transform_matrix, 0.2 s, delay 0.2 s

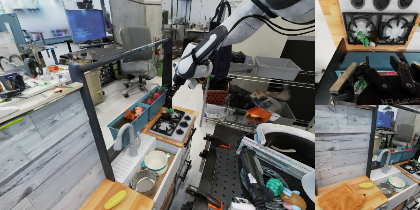R 647 -358 189, 36 0 -93, -6 100 -3, 57. Camera 306 434 644, 41 -75 -52, -88 -48 0
matrix: -0.933 -0.064 0.355 0.647 -0.069 0.998 -0.002 -0.358 -0.354 -0.026 -0.935 0.189; gripper: 0.057

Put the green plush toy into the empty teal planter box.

matrix: -0.882 -0.370 0.291 0.661 -0.369 0.927 0.062 -0.409 -0.293 -0.053 -0.955 0.151
